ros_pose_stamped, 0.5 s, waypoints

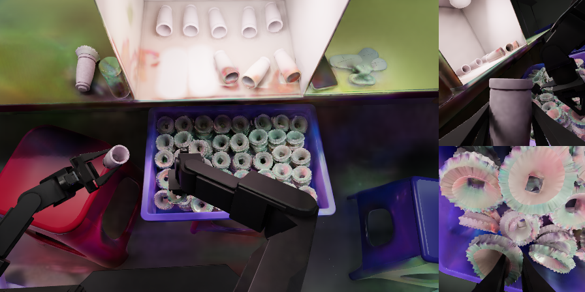R 385 -107 -177, -16 16 -97, 5 -98 -17, 17. L 436 65 -13, 45 -89 12, -79 -45 -41, 46. Camera 107 -176 750, 42 -5 -91, -5 -100 3
right_pose: {position: {x: 0.3846, y: -0.1071, z: -0.1774}, orientation: {x: -0.993, y: -0.032, z: 0.078, w: 0.085}}
right_gripper: {position: 0.0167}
left_pose: {position: {x: 0.4363, y: 0.0646, z: -0.0125}, orientation: {x: 0.477, y: -0.461, z: 0.706, w: 0.248}}
left_gripper: {position: 0.0464}

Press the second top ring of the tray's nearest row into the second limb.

right_pose: {position: {x: 0.4119, y: -0.1026, z: -0.0151}, orientation: {x: -0.931, y: -0.135, z: -0.025, w: 0.338}}
right_gripper: {position: 0.0000}
left_pose: {position: {x: 0.4346, y: 0.0561, z: -0.0190}, orientation: {x: 0.476, y: -0.460, z: 0.706, w: 0.250}}
left_gripper: {position: 0.0012}
